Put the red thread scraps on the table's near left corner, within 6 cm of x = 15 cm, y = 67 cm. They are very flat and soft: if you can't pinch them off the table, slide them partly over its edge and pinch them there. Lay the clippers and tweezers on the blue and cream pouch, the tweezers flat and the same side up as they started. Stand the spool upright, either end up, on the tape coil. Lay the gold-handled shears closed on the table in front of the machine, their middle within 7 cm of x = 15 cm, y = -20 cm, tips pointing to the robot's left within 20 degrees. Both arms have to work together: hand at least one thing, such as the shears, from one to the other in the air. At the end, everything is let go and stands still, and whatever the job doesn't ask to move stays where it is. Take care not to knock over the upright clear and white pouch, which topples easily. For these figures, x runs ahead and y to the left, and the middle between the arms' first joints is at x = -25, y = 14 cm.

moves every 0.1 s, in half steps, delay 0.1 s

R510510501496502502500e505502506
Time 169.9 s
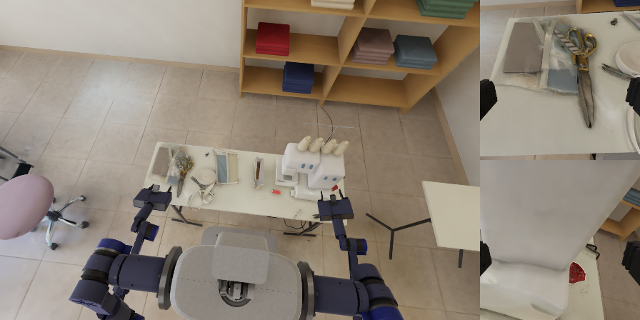C564 R623788347512535593595468500082e626777194 L406789353508561579599503487082e385777215

R535536504487504510500e516504518
R563556509476508517500e530508537
R582564509467512524500e542510554
R585558506465512530500e547508563
R579540503468508534500e550504565
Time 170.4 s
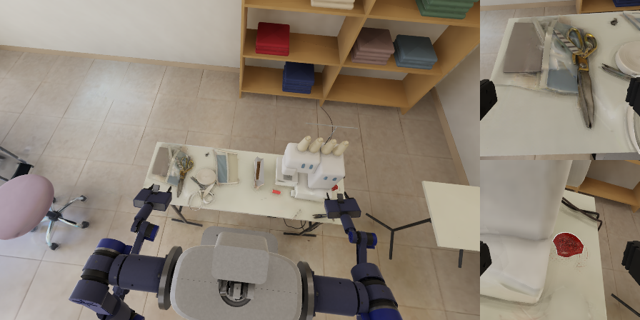C564 R639802348510559580599486498082e632778203 L406789353508561579599503487082e385777215

R563516501472504535500e549500563
R548496501478502535500e545496559
R530484499485500526500e535494546
R516486498492498515500e521496528
R506496499497498506500e509498511
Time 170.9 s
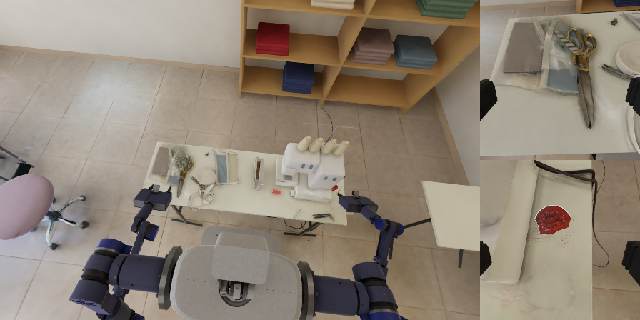C564 R650802348494573568599511497082e642778216 L406789353508561579599503487082e385777215

R502500500
hold
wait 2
R502506502498502504500e502500504
R507518507493506513500e504500518
R514530515489510525500e508500535
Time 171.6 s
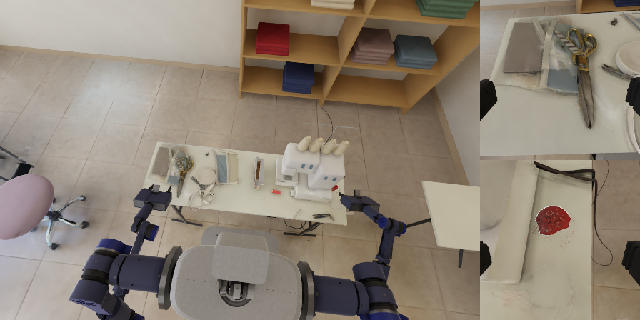C564 R652804348492574566599516495082e643778220 L406789353508561579599503487082e385777215

R517538522486514536500e512500549
R515540526483516544500e515498561
R511538529479516549500e516494569
R508532531480516551500e518490572
R504522532480516551500e518486572
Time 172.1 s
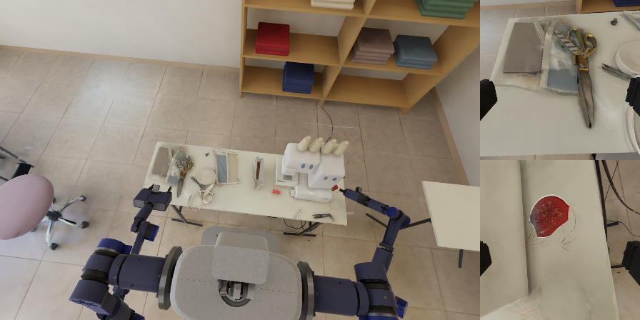C564 R655815355468577556582552475082e647777235 L406789353508561579599503487082e385777215

R501512528479516549500e516484569
R499502526483514544500e515484561
R499496522486510538500e514484549
R500496516489508529500e510486537
R501496510494506517500e504492522
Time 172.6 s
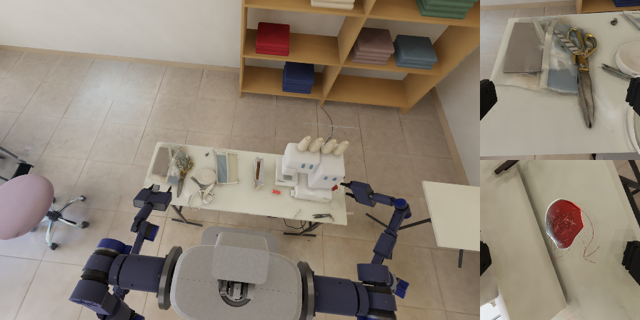C564 R655817361446568549553573457082e650773249 L406789353508561579599503487082e385777215

R500498504e501498506
hold
hold
hold
hold
R493506507502498500460
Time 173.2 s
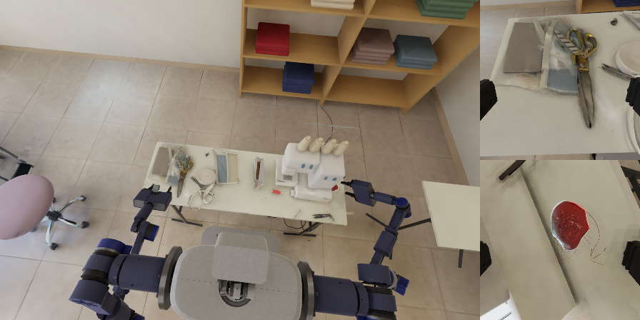C564 R655816361445567549550574456082e650773252 L406789353508561579599503487082e385777215

R487514514502494500460
R485518514500494502460
R486516516500496502460
R487512512502496502462
R487512512502496502477
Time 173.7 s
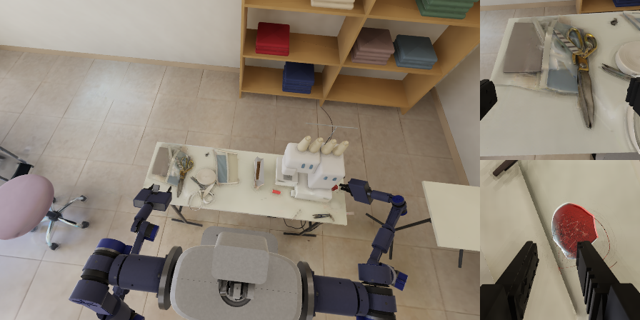C564 R651820365442566547551575459007e650772256 L406789353508561579599503487082e385777215

R488516516500496502494
R486516516500494502500
R486516516502494502500
R489512513
R494516505
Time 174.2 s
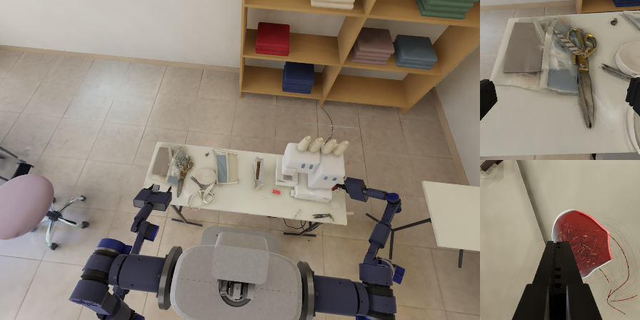C564 R648824369438564546552577462000e648771261 L406789353508561579599503487082e385777215

R500524500
R504514496
R505502491
R510500485
R516502480
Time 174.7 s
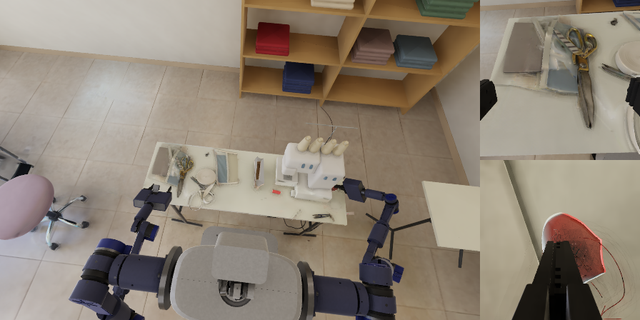C564 R648827367438564545552577462000e648771260 L406789353508561579599503487082e385777215

R518502478
R517500476
R517500476
R518500478
R518500478
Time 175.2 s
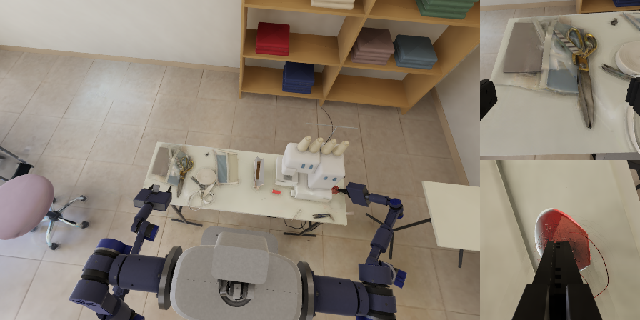C564 R653827361438564545552577462000e650772256 L406789353508561579599503487082e385777215

R511502487
R509502487
R514500480
R517500476
R518500478
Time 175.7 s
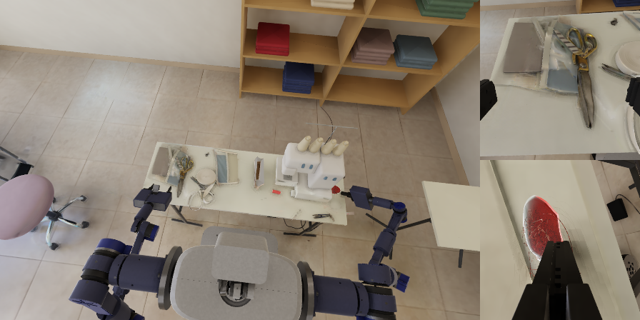C564 R656827356438564545552577462000e651772253 L406789353508561579599503487082e385777215

R516500478
R514500480
R514500482
R512500484
R505498491
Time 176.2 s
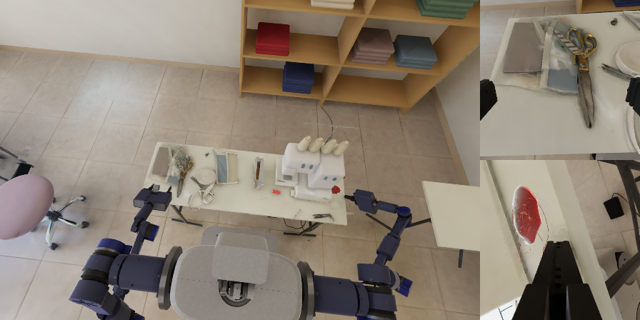C564 R660827351438564545552577462000e653772249 L406789353508561579599503487082e385777215

R502494498
R502484500
R500476500
R500480500
R504480500500500500536
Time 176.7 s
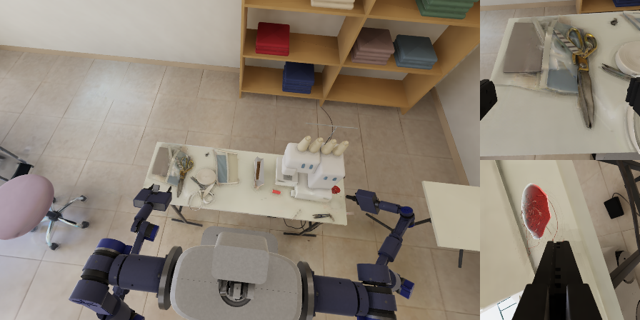C564 R660823351438564545552577462000e654771248 L406789353508561579599503487082e385777215

R508476499500500500536
R510474497500498500526
R506484497500500500509
R502494500
hold
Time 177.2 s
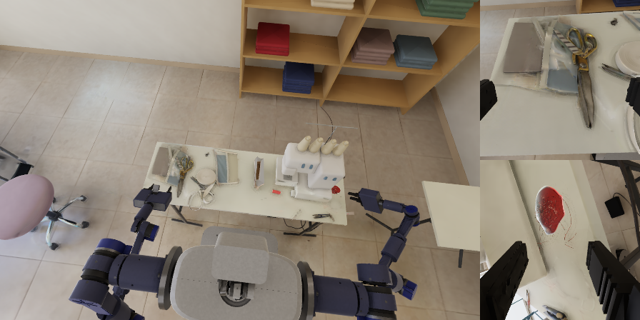C564 R662818350438564545552577462036e655770248 L406789353508561579599503487082e385777215

hold
hold
R493504509500502498464
R484508516498504496464
R482508518498506496478
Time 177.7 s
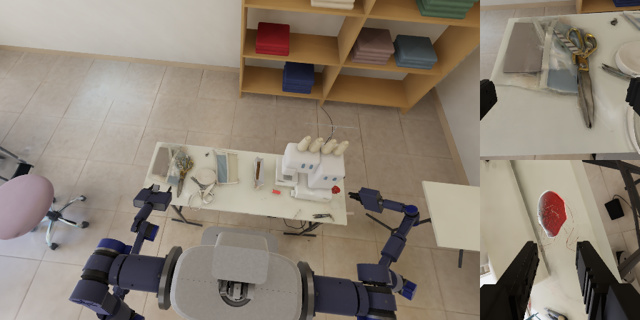C564 R661819352440565546552576461006e655771248 L406789353508561579599503487082e385777215

R482510518498506496495
R482510518498506498500
R482508518498506498500
R480508518498506496500
R487506514
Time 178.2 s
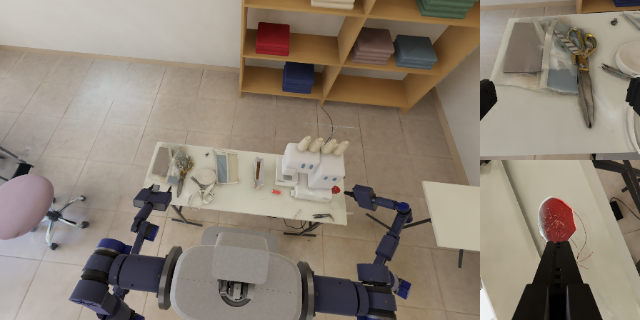C564 R656821357445568548552573455000e651773248 L406789353508561579599503487082e385777215

R487506514498504498500
R484508518498506498500
R482510518498506496500
R482508518498506496500
R480508518498504496500
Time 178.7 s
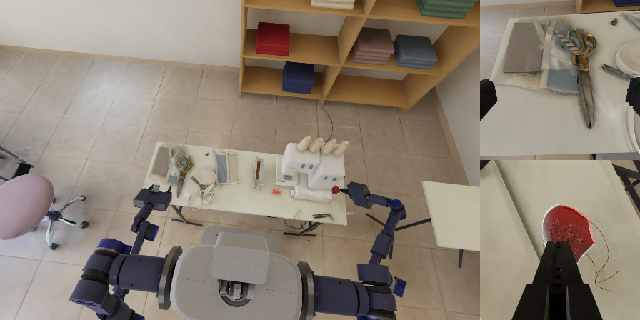C564 R652823361449570549551571451000e648775249 L406789353508561579599503487082e385777215

R482508518498506498500
R482508518498506498500
R487506514
R494514505
R500524500
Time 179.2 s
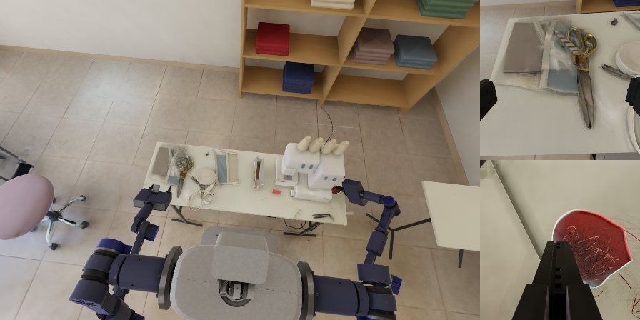C564 R648825365452572550550570449000e645776250 L406789353508561579599503487082e385777215

R502514498
R503502494
R510500485
R516502480
R518502478
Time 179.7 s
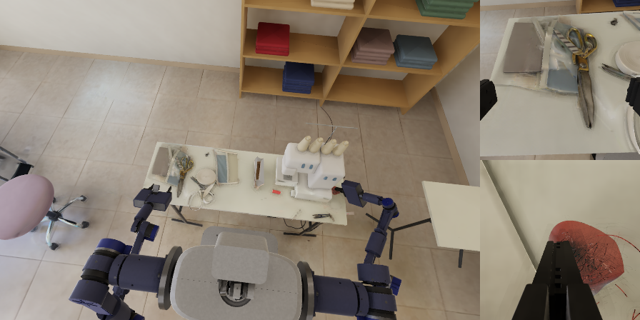C564 R649827363451571550550570449000e645776249 L406789353508561579599503487082e385777215

R518500478
R517500476
R512502483
R512502483
R516500478
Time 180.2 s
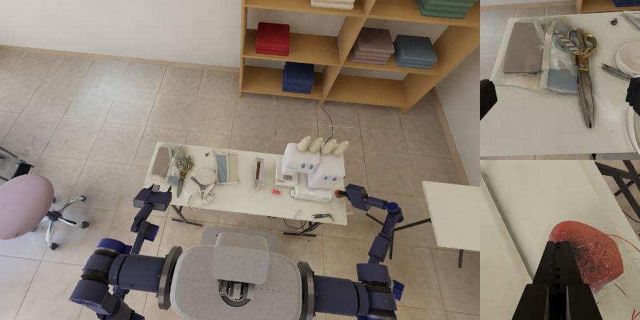C564 R653827358451571550550570449000e647776245 L406789353508561579599503487082e385777215

R518500478
R516500478
R514502480
R514502482
R509500489
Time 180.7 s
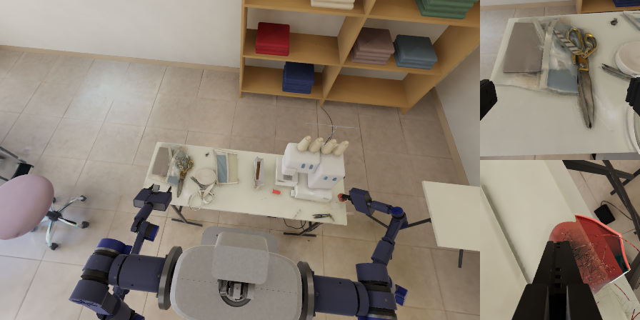C564 R657827352451571550550570449000e648776241 L406789353508561579599503487082e385777215

R504498496
R500494498
R500484500
R500476500
R500480500
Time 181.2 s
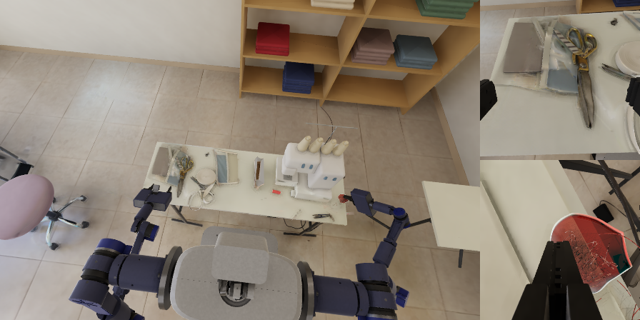C564 R658825352452572550550570448000e649775240 L406789353508561579599503487082e385777215

R504480500500500498536
R508476499500500500536
R510474499500500500525
R506482499500500500508
R502494500
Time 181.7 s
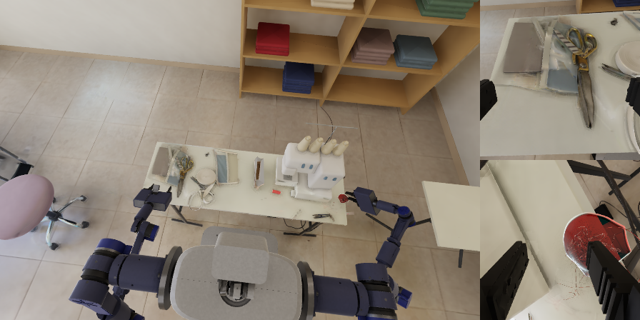C564 R660819351452572550550569448036e651774240 L406789353508561579599503487082e385777215

hold
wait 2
R506502499e498500500
R522508497502502502500e499500508
R542514495502504504500e498500516
R555518492505504507500e497498527
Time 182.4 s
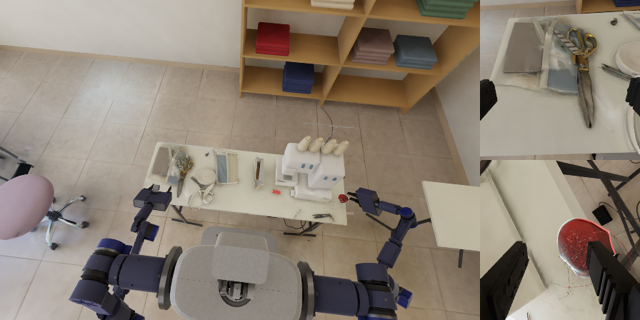C564 R665821350452571551549570448036e651774242 L406789353508561579599503487082e385777215

R561522489507502511500e498498534
R559526485510502513500e498496538
R547526485514504517500e497496541
R532526482516504520500e495494543
R515522486521504524500e497492545
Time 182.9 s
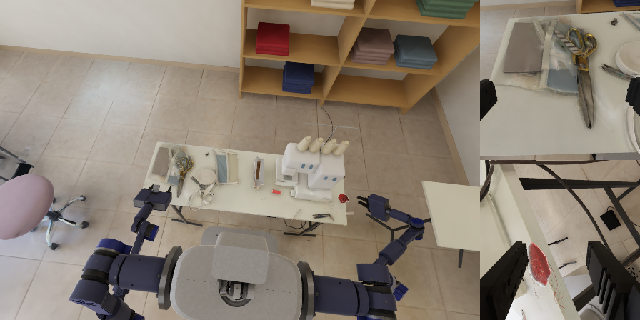C564 R679828346444558559538582456036e651773252 L406789353508561579599503487082e385777215

R499516492525504525500e499490544
R484512498527502525500e499488542
R472504505527502523500e498488538
R469498508526504519500e495492531
R469494510524504517500e495494525
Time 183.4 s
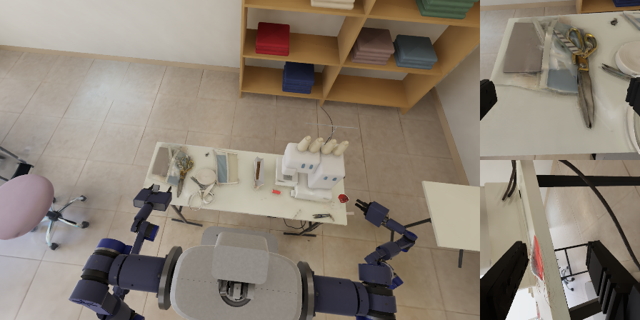C564 R674830345436528572519596479036e650770262 L406789353508561579599503487082e385777215

R475492509518504514500e498494518
R487494506509502507500e495500511
R494498503e496500504
hold
hold
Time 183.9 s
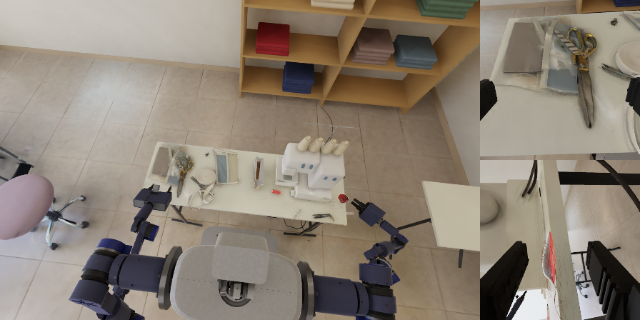C564 R671830346436518575512598486036e649770265 L406789353508561579599503487082e385777215

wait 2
R489500505
R481500510
R479502512
R481502512
R483500510
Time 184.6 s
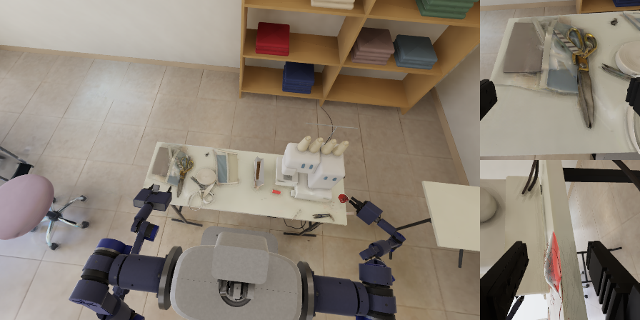C564 R667829349436518574512598487036e645772265 L406789353508561579599503487082e385777215

R487500508
R489502505
R488502501e490512485
R492500501e494510483
R496500498500500500464
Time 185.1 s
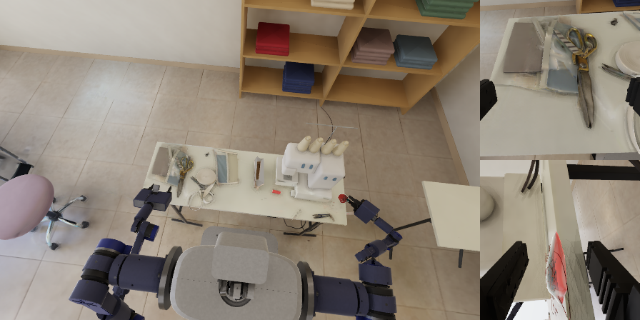C564 R663829350436517575512598487036e642774264 L406789353508561579599503487082e385777215

R500500500500500500464
R500500500500500500478
R500500500500500500495
hold
hold
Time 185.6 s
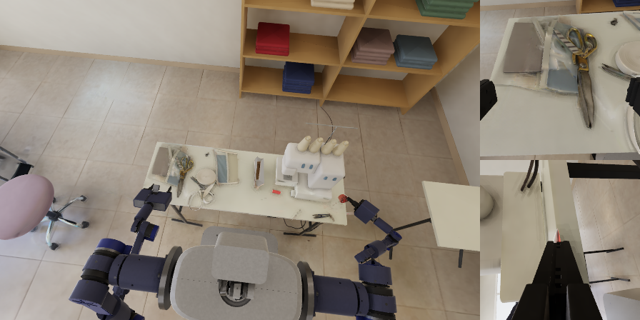C564 R663829350436517575512598487000e642775263 L406789353508561579599503487082e385777215

hold
R502488500
R502476500
R502474500
R504474500
R502484500
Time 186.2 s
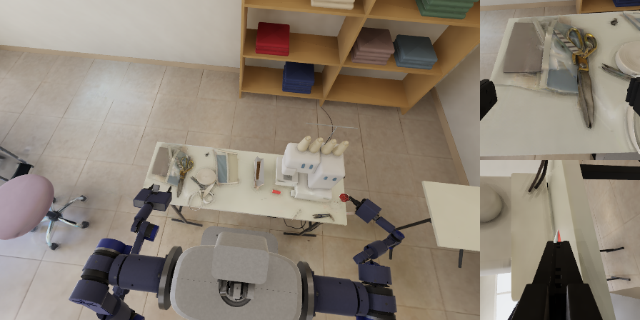C564 R664824350436518574512598486000e640776261 L406789353508561579599503487082e385777215

R500496500
R500500498
hold
hold
hold
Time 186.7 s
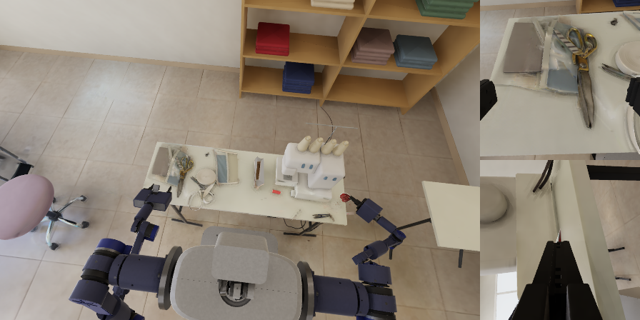C564 R664823350436518574512598487000e639777260 L406789353508561579599503487082e385777215

R500492500e498502496
R500474500502498498500e499504488
R494450501506494497500e501506478
R482426498506488497500e504506467
R463410494506482497500e506508461
R438402487508476501500e505508455
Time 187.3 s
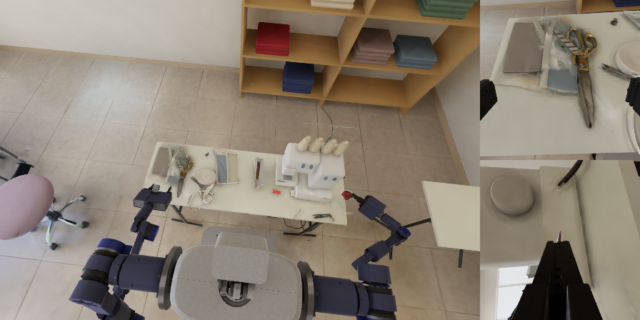C564 R660807350430516570514599492000e639779254 L406789353508561579599503487082e385777215

R413398480508472503500e505506453
R396402470507468505500e503506453
R391412460505466507500e503504457
R400426457503470508500e504502463
R421446461503476508500e503502470
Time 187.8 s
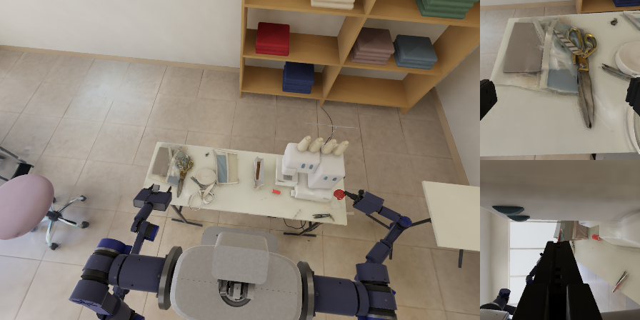C564 R634782342413507548508600500000e640780244 L406789353508561579599503487082e385777215

R453470473500484504500e502500484
R483490490500494500500e501500494
R496498498
hold
hold
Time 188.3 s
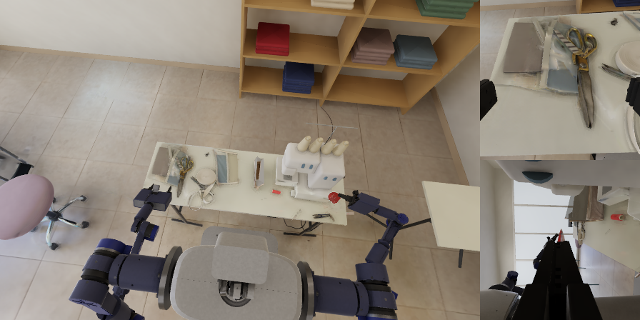C564 R628778338409505542507600501000e637781239 L406789353508561579599503487082e385777215

hold
R480516504498500502500e488506497
R419558513492500503500e452520487
R341600520488500503500e408534474
R271616518489500505500e371538464
R219602510491498507500e348532459
R196562503496496504500e338518460
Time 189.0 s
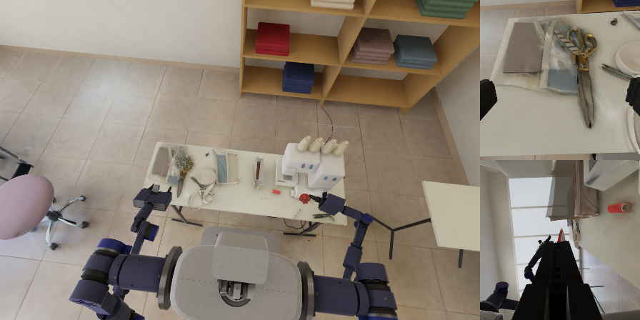C564 R580801343409506541503600493000e615786233 L406789353508561579599503487082e385777215

R202512496504498504500e341504464
R240472496511500505500e359490468
R304454496511502505500e391486478
R387460497506502503500e434488485
R458482499e475494495
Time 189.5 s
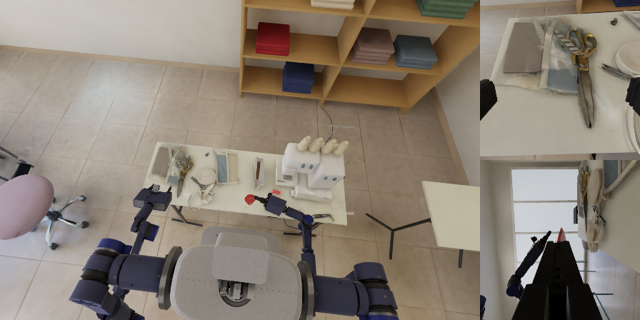C564 R520796342409500541500600500000e584787226 L406789353508561579599503487082e385777215

R494498501
hold
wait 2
L521502506500504498500e501504510
L579508519497516492500e508518537
L651512531494532487500e517532575
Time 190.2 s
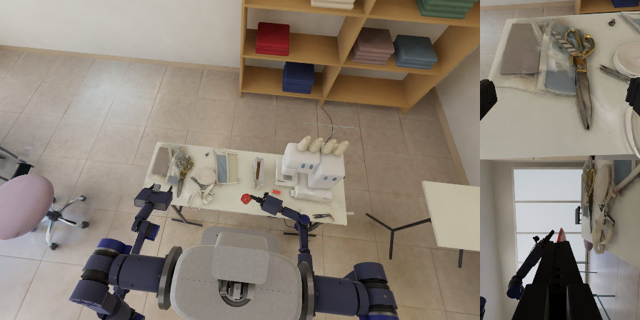C564 R519796342409500541500600500000e582786226 L413790355514561578598501482082e386779222

L713504534494546483500e524538608
L756494523494558485500e532538637
L774484501495568493500e536528657
L763480474496572500500e539514669
L732484453497572508500e540496671
